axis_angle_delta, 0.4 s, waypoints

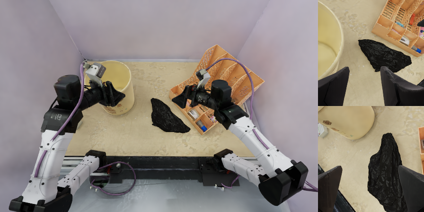R 272 -94 252, 61 72 -33, 54 -69 -48, 88. L 246 180 325, 72 -59 -36, -51 -81 29, 50. Camera -110 11 857, 48 -1 -88, 0 -100 1

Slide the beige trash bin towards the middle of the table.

left position: 3.1 1.6 -2.6; rotation: 0.71 0.22 -0.67 33.9; gripper: 5.0
